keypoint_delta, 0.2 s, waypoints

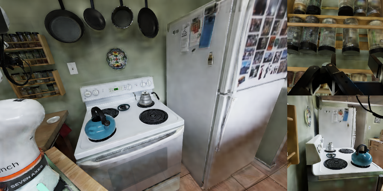R -961 26 835, -23 64 73, -94 3 -33, 59. Camera 502, -3 37 93, 100 8 0

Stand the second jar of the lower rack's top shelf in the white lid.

R488501509495501501487497494
